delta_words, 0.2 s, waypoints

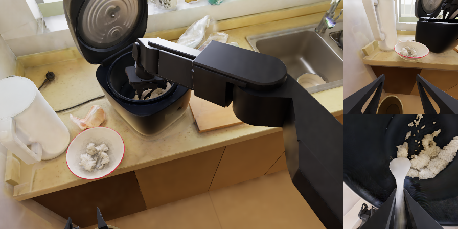R -93 605 482, -19 97 -11, 92 22 32, 16. L -227 683 138, -33 24 91, 94 0 34, 70. Camera 773, 0 83 56, 100 0 0

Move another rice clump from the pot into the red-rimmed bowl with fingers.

R right 4 down 9 away 12 tipaway 7 ccw 2 close 16 L left 1 tipaway 0 open 1
